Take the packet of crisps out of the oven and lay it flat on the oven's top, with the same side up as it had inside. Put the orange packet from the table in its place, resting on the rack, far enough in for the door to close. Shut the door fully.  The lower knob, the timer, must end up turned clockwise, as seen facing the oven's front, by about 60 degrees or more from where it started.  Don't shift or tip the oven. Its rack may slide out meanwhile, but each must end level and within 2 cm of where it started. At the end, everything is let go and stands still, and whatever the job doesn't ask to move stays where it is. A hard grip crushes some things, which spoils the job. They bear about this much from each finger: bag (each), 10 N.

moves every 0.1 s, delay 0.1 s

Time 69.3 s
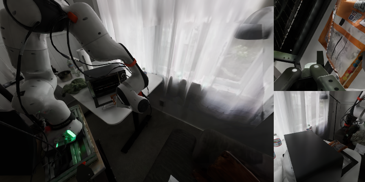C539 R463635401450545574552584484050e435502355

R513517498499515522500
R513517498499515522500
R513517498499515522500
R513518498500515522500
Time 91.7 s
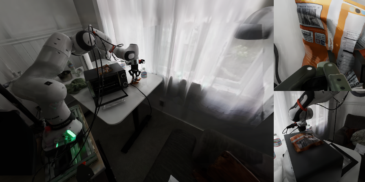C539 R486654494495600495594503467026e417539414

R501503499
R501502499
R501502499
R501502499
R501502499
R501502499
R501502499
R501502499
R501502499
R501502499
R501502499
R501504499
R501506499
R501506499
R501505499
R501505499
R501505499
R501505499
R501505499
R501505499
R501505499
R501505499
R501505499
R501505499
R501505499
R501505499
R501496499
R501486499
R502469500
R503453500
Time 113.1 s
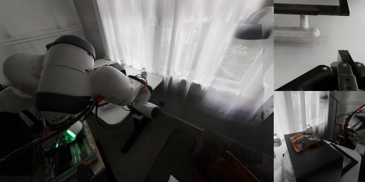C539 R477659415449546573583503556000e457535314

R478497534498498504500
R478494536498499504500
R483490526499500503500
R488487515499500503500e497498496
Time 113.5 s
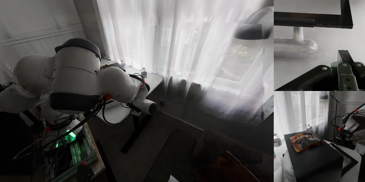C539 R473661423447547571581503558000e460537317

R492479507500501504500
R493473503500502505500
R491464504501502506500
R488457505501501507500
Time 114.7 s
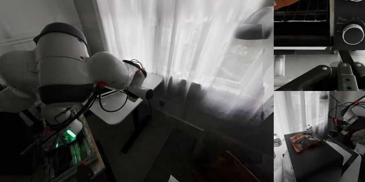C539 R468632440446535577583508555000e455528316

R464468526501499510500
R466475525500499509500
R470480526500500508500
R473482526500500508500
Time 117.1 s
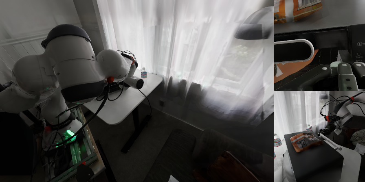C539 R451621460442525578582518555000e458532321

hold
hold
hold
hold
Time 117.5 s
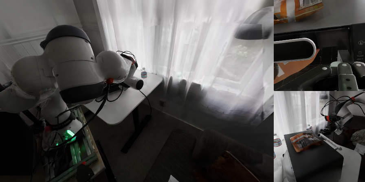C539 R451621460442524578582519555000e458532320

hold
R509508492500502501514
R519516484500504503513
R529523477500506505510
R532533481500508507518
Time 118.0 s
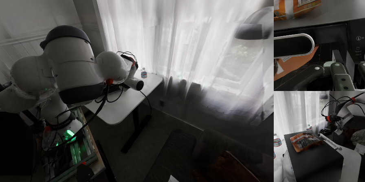C539 R454624457444525579583521552014e459534319

R530539490501508509517
R520531498502505507517
R517534506502504507525
R517538511502504506517
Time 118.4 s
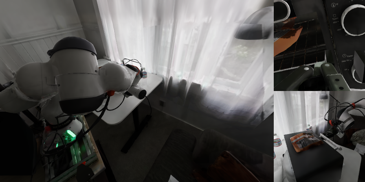C539 R461633453449521584585528544032e461541317

R514533510501503504515
R511532515501503504518
R508530517501502503512
R508529518500502502510
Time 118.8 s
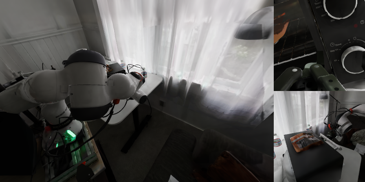C539 R463640457451517585584533542060e464549319

R508526516
R505521516
R503516514
R502513512
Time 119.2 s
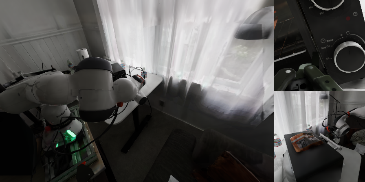C539 R463645461451516586584535542060e466555322

R501511511
R502510510
R502509510e503508507
R500509512e503509508
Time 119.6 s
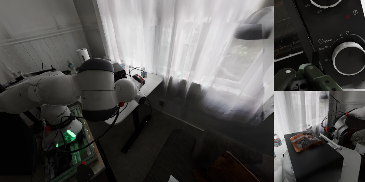C539 R462646463451516586584535541060e467557324

R499509512
R501507510
R503506507
R504505504
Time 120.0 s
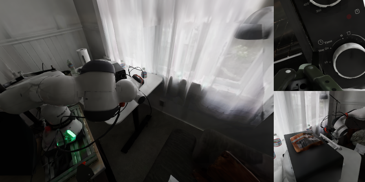C539 R461647465451516586584535541060e467558325

R505505503
R505505503
R504505503
R502504502
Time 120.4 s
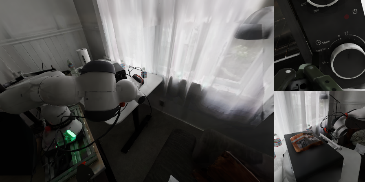C539 R462647466452517586585535541060e467558325

R501503501
R500502500
R500502499
R500501498
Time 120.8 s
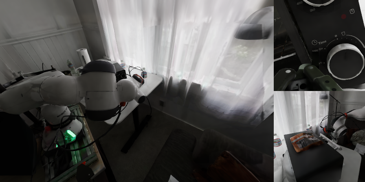C539 R462648467452517586585533541060e467559326

R500501498
R499501498
R499501498
R499501498
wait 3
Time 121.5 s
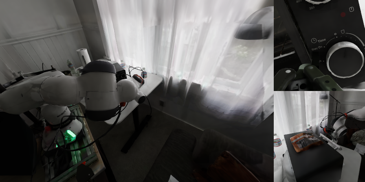C539 R462648466452517586585534541060e467559326

hold
R500498499500501501490
R501498499500501501490
R501498499500501501460
R501498499500501501460
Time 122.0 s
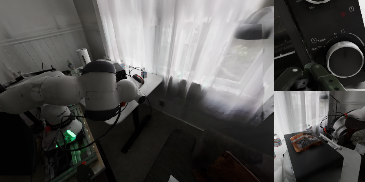C539 R462648466452517586585534541047e467559326

R501498499500501501460
R500497499500500501460
R500497499500500501460
R500497499500500501460
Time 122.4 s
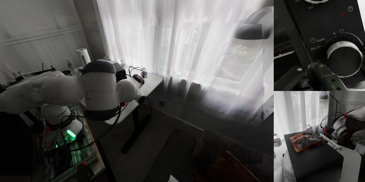C539 R462648466452518586585533540042e467559326

R500497499
R500497499
R500497499
R500497499
R500497499491504518490
R500497499482507536490
R500497499475510548490
R500498499471509553490
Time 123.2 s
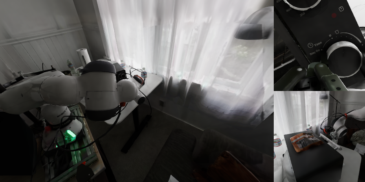C539 R462648466454515588574561528042e467557327

R500498499469508555490
R500498499468507556490
R501498499468507556490
R501499499468507556490
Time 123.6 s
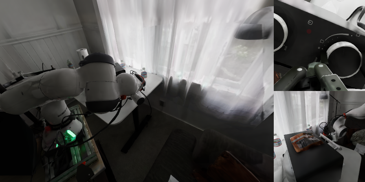C539 R462648466454515588526596497042e467552331

R501499499477505539490e498479520
R501499499486502521490e498486513
R501499499493500508490
R501499499496499503490
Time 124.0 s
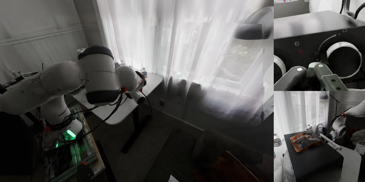C539 R462648466454516587493597479042e467548335

hold
hold
hold
hold
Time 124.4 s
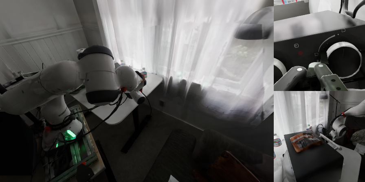C539 R462648466454516587491597477042e467548336

hold
hold
hold
hold
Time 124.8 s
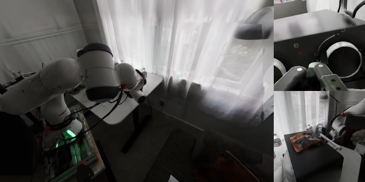C539 R462648466452518586492597476042e467546337

hold
hold
hold
R501499500501500500518
R501499500501500500518
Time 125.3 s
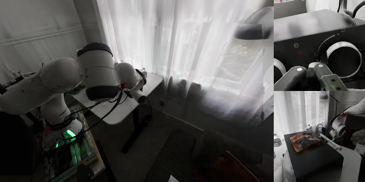C539 R462648466452518586492597476042e467546337

R501499500501500500518
R501501500500500500511
R498504501
R495506503
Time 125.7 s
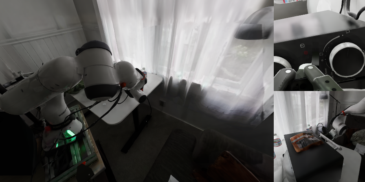C539 R464646465453518586493597476060e466545337

R494506503
R495506503
R497505503
R499505503
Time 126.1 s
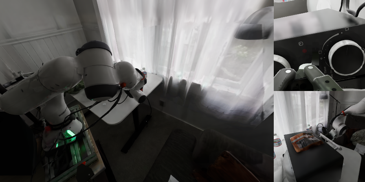C539 R462647465452517586492597476060e466545337

R501504502
R502503502
R510498489500500498500
R516493476500500497500
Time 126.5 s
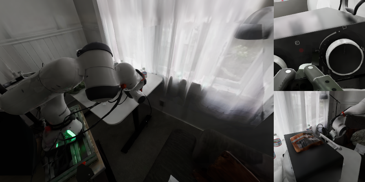C539 R462648465452517586492597476060e467546336

R520488467500500497500
R517470460501498492500
R511453458501496486500
R502439460500494481500
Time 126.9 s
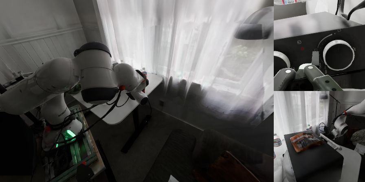C539 R470642457454519587500598478060e463538330

R494432463499493477500
R487431464498492475500e446413485
R484435463497491474500e438414490
R483457469496493481500
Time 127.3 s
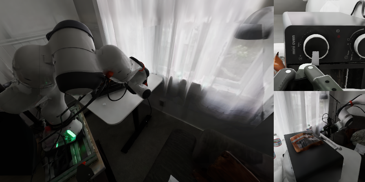C539 R473624451455526585520596481060e455524326

R483479475496495488500
R483495482497496494500
R485500489499497497500
R488499493
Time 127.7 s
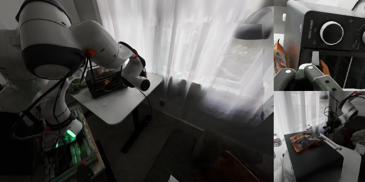C539 R470619446455534583530593478060e447513325

R491498494
R494497495
R497496496
R499496498
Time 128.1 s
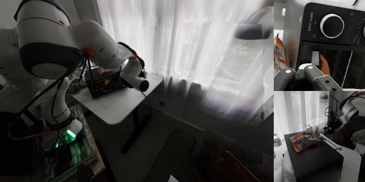C539 R469619445454534582531593479060e446513325

R499497500
R500498501
hold
hold
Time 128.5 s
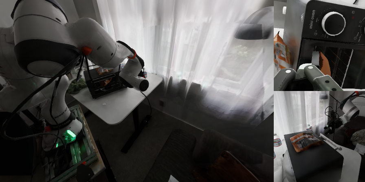C539 R468618444454534582532592479060e445512325

R501500502
hold
hold
hold
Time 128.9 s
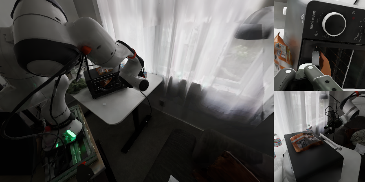C539 R468618444454534582532593479060e445511325

hold
hold
hold
hold
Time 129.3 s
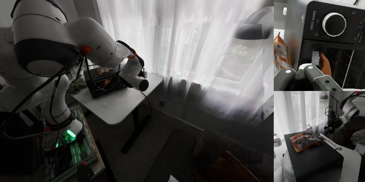C539 R468618444454534582532593479060e445511325

hold
hold
hold
hold
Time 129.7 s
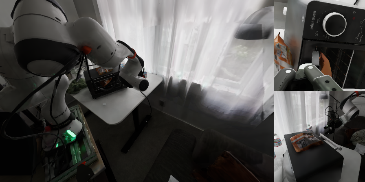C539 R468618445454534582532593479060e445511325

hold
hold
hold
hold
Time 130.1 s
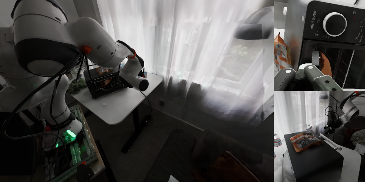C539 R468618445454534582532593479060e445511325

done
